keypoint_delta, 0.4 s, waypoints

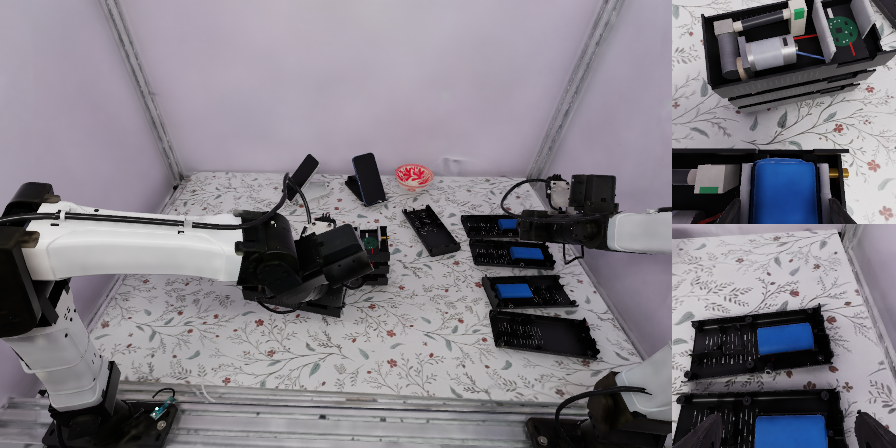R 459 537 584, 9 64 77, 99 0 -11, 81. L -31 486 387, 15 78 61, 97 -1 -23, 50. Camera 643, -1 67 74, 100 1 0

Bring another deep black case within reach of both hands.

R500500500504500499495500500 L509564501489488520501489510
